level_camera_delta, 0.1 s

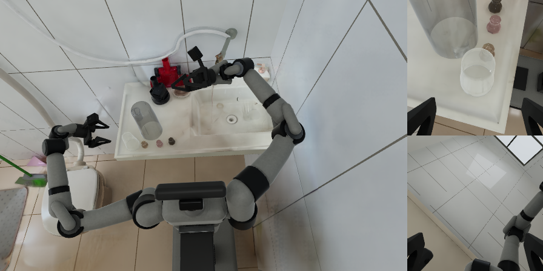R -94 582 508, -80 -30 -52, -55 71 43, 89. L -454 871 475, 70 68 22, 30 0 -95, 74. Camera 1028, -2 88 47, 100 2 0

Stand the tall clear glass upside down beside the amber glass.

done
